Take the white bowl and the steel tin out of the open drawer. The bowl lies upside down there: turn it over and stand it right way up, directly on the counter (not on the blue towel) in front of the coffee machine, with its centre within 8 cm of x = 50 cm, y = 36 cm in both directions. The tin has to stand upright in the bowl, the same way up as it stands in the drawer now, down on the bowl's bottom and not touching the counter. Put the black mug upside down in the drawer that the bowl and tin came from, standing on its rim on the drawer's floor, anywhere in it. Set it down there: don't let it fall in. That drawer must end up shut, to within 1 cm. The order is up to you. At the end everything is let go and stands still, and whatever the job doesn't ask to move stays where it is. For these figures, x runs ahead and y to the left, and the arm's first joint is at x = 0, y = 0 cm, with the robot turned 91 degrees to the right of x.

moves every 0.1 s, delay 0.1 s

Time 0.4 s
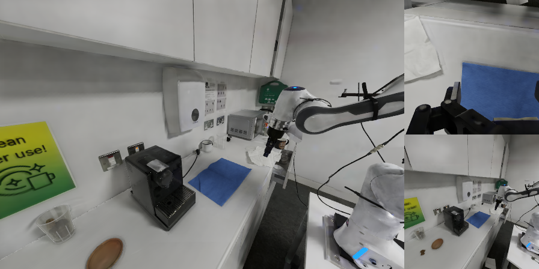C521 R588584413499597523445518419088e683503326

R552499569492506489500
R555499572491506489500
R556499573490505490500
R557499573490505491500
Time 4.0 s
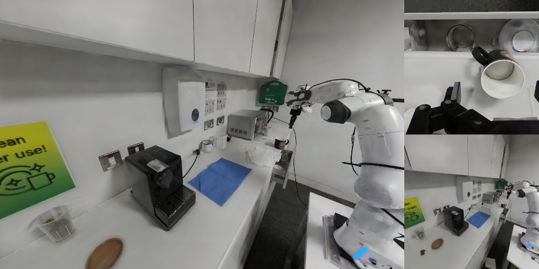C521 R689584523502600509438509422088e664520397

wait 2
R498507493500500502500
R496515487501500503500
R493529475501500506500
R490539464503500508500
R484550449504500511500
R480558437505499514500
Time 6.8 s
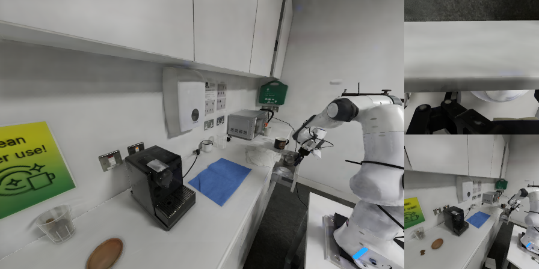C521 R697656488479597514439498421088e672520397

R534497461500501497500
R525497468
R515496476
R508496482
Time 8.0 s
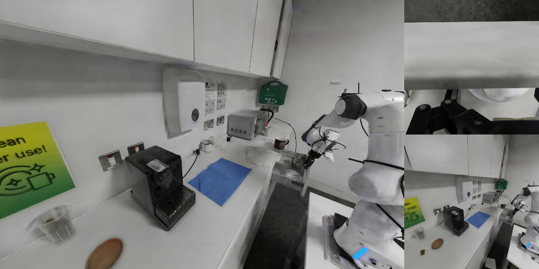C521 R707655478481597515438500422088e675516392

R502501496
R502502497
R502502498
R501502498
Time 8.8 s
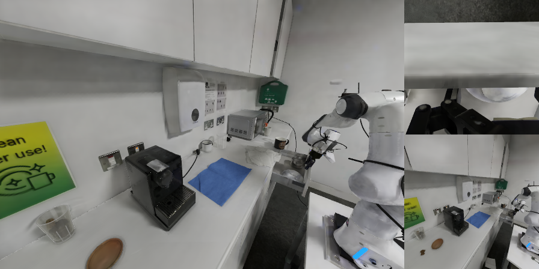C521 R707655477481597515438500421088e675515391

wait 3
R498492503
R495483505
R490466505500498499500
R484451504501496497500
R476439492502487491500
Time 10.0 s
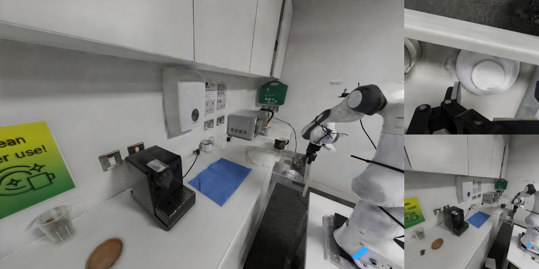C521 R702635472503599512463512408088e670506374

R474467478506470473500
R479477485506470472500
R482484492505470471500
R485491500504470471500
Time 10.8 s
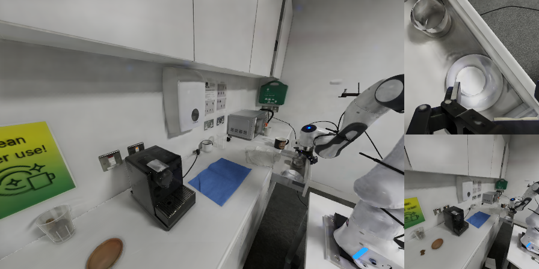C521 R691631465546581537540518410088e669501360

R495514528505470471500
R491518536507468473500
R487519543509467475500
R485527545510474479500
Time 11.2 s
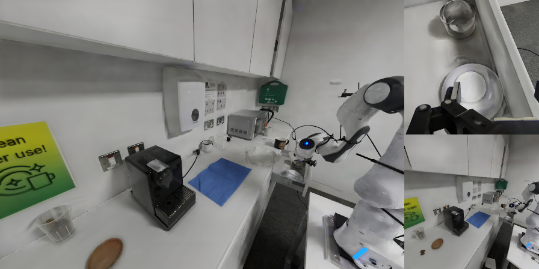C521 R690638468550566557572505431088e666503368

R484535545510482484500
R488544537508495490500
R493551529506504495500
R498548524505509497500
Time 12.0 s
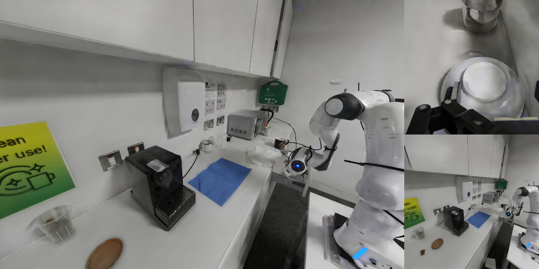C521 R687661474555555563576498436088e657516391

R500507516504505500500
R499500516504504500500
R498497516504503500500
R498496515504503500500
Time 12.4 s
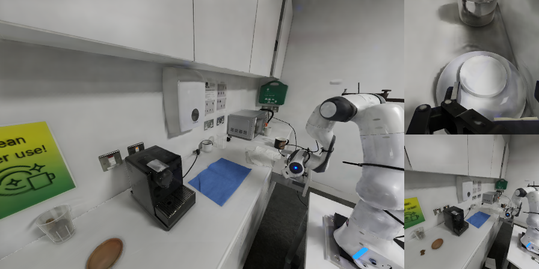C521 R688663474555556562575498434088e656519395

R498496515504503500500
R498497513504502500500
R498500509
R500501504
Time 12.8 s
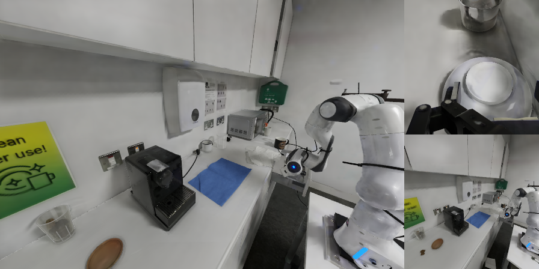C521 R687662478557553563574500433088e656519395

R501502501
R502501499
R502500499
R501499499
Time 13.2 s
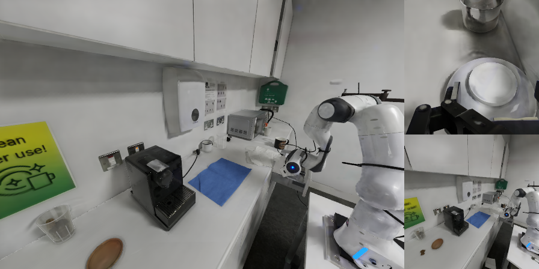C521 R687663478557553563574500433088e656520396

R501499499
hold
hold
hold
hold
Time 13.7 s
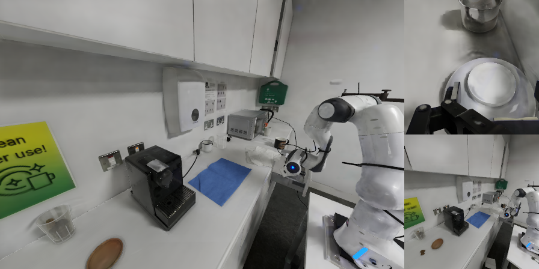C521 R687663478557553563574501432088e656520397

R504503504
R509508509
R514513515
R517519519
R515521518
R512522516
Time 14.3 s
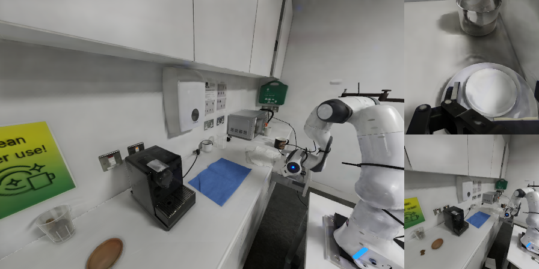C521 R692665481558552563573500432088e657522399

R508520513
R505518511
R504516509
R504515509
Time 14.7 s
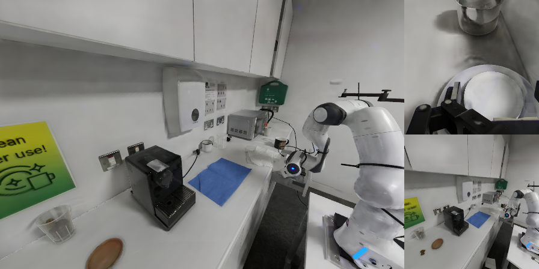C521 R694669484558552563573500432088e658526403

R503512507499499501495
R502509505499499501495
R501507504
R500506503
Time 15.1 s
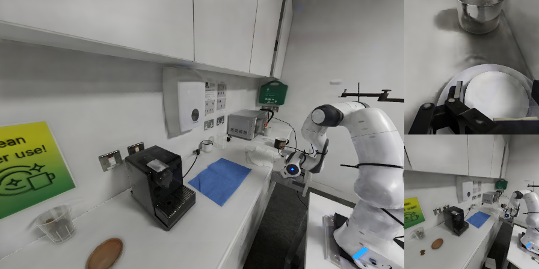C521 R694671485558552563573500432083e658528404

R500505502
R500505502
R500504502
R500503501
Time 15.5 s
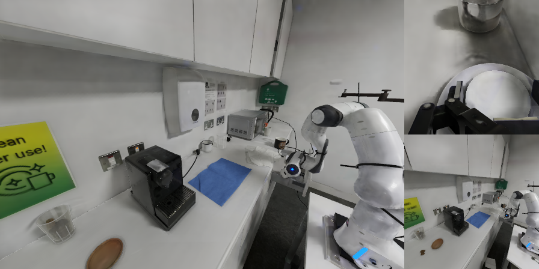C521 R695671485558553562573500432083e658528405

hold
hold
R499500500500500500495
R499499500500500500495
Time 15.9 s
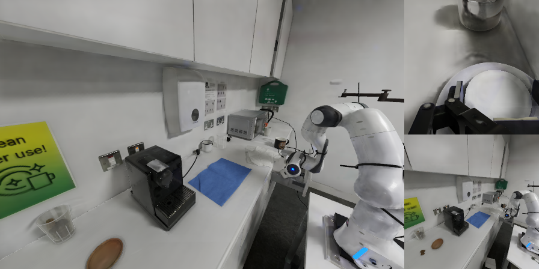C521 R695672486557553562574500432082e658529405

hold
R499500499
R498500499
hold
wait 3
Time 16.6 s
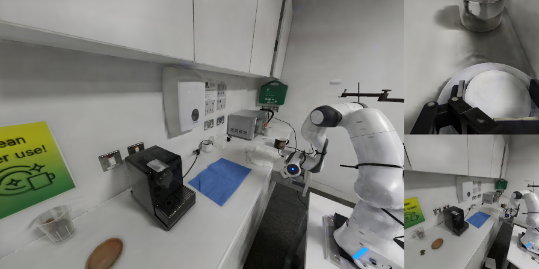C521 R695672486557553563574500432078e658529405

hold
R500500499500500500495
R500500499500500500495
hold
R501502498
R501502498
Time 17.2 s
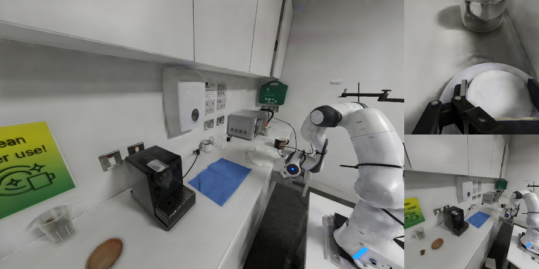C521 R694671486557553563574500433073e657529405

R501502498
R501502498
R501502498
R501502498
R501502498
R501502498499500500460
R501502498499500500460
R501502498499500500460
R501502498
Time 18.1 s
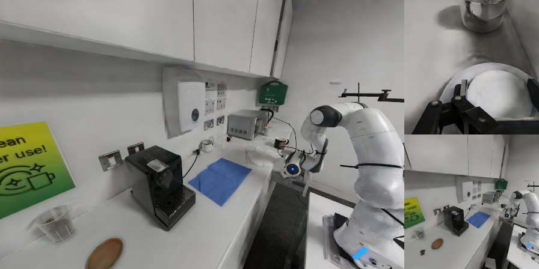C521 R694671486557553563574500433072e658528405

R501502498
R501502498
R501502498
R501502498
R501502498
R499495499499498500490
R497487501499496500490
R495480503499493500490
R493473504499491500490
R493470505500491500490
R495468506501492499490
R499469507502495499490
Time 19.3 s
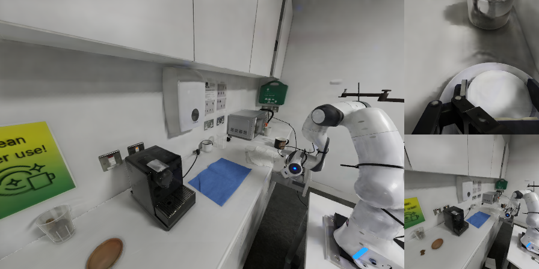C521 R692670486552555565579500438072e658527403

R501472507503497499490
R502475506503497498490
R502477506502498498490
R502478506502498498490
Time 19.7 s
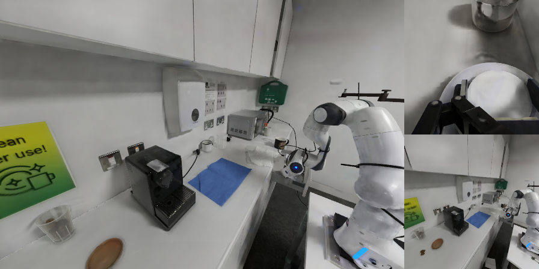C521 R691669486551555566579500439072e658525402

R502478507503498498490
R502479506502498498490
R502484504
R502491501
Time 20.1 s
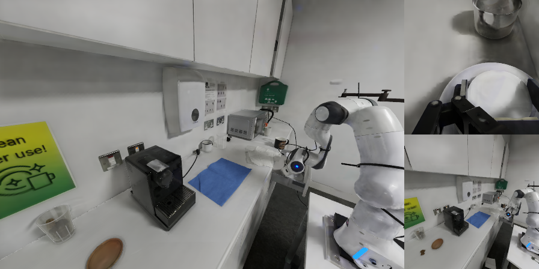C521 R692664488550554568580501440072e659523400

R501498500
R501502500
R501504500
R501503501
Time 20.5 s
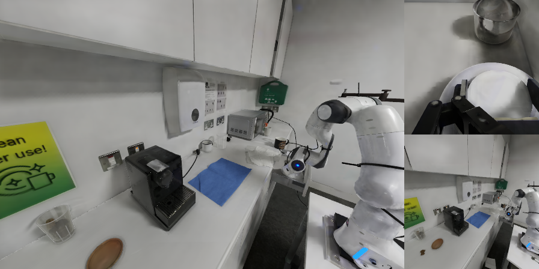C521 R692662487550553568580500441072e659522399

R501503502
R500503502
R500503502
R499503502
R497493504500498500490
R495483506501495500490
R493464506501493500490
R492447504501492501490
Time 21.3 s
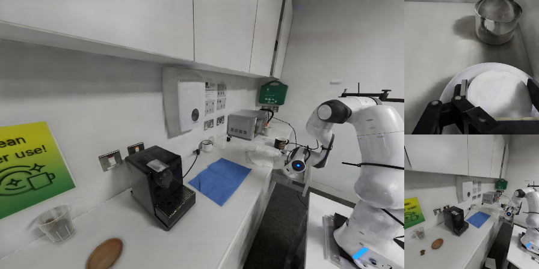C521 R691661489548552570583499444072e660520396

R494427494501495501490
R497412484501499502490
R504406469508509502490
R508404456516519502490
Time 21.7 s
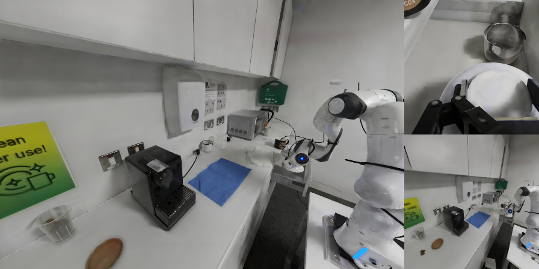C521 R691641490547550573584500446072e662511384

R505415450522527505490
R499426449526532506490
R486439454528533510490
R476448461530532513490
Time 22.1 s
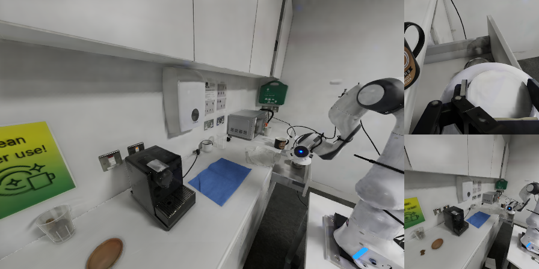C521 R694618479566536566564518425072e664503366

R460455464533528518490
R450459464535525520490
R437461462537517523490
R428461459539511525490
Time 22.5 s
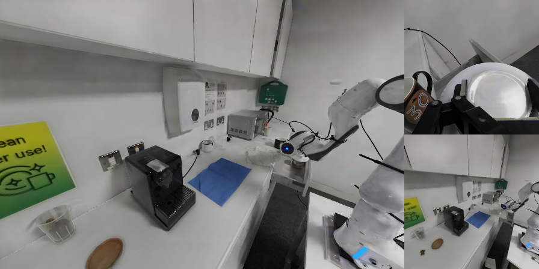C521 R681606470577529557538552423072e662500355

R422464456539505526490
R421466453538501527490
R420471451536499527490
R420476450533498528490
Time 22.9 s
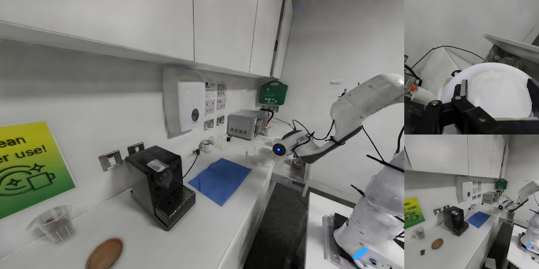C521 R654596457570525567517585451072e663500344

R419482449530497529490
R419487449528495529490
R419493449526494528490
R420497448523493528490
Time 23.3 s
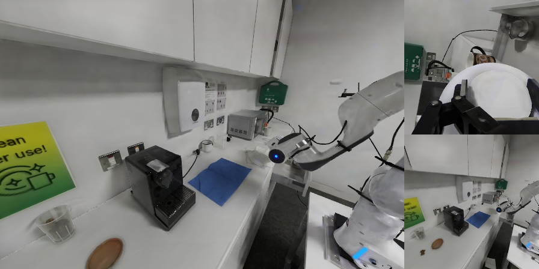C521 R633593444561523576497596473072e663500337

R420502447520492528490
R420505447518491528490
R419507446516490528490
R418510445514490528490
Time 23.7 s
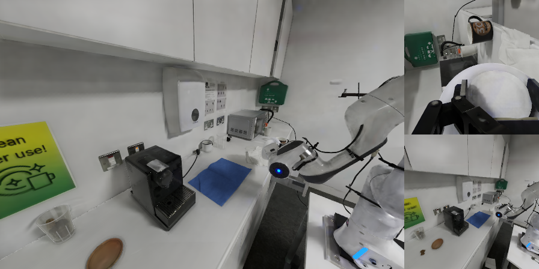C521 R608594426543521588470595491072e661500334

R418513443512488528490
R418515441510487529490
R420517438508486529490
R420516437507486530490
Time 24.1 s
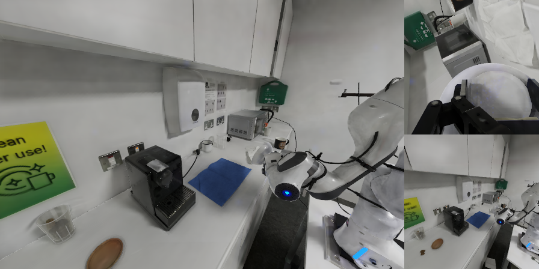C521 R588597411525521595450586494072e656500335

R421516436505485530490
R420515436504484531490
R421516434502483531490
R422516433501483532490
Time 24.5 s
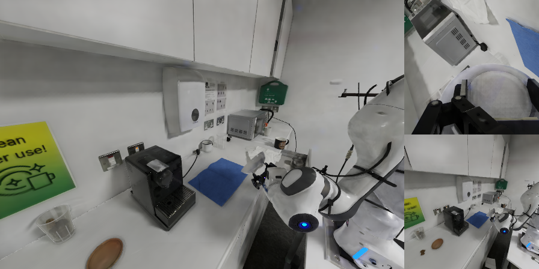C521 R567601393502520598428569487072e648502337

R424517431499483532490
R424517430497483532490
R425517428495483532490
R425517428494482533490
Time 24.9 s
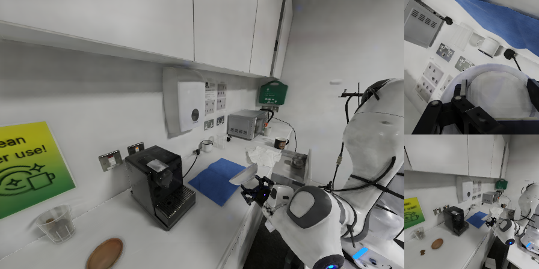C521 R546604373476518595415544471072e638505339

R427517427492482533490
R429518427491482532490
R437526435492485527490
R445533442492488523490
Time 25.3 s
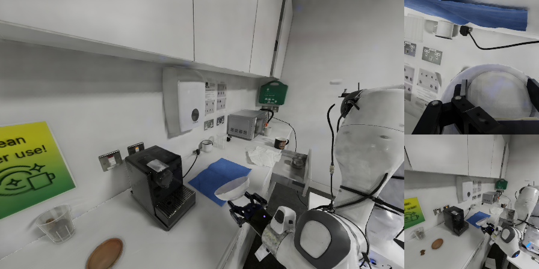C521 R527607352452513587414514450072e625511341

R458544459494493515490
R469552472496497509490
R478549482497500505490
R483543487498501503490
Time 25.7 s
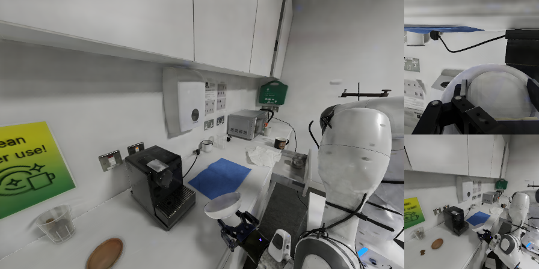C521 R518618343445511583417502444072e613520341

R488532490
R491523491
R494517492
R496514493
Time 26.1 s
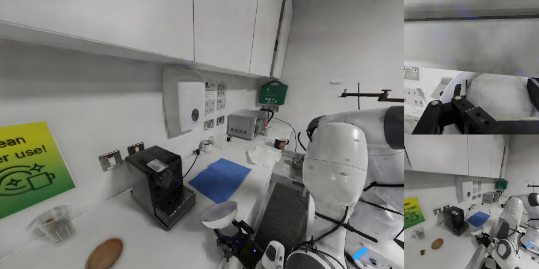C521 R515626342445512583417502445072e606527341

R497511493
R497508493e492510496
R497505493
R497504494
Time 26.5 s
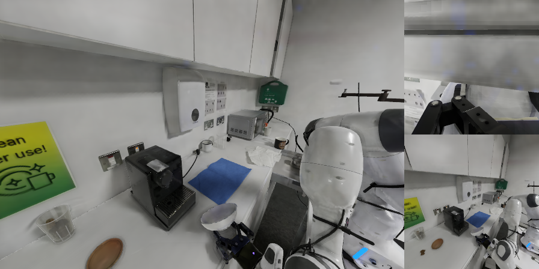C521 R515628342445511583417501445072e605528341

R498504493
R499504493
R499504494
R499503495
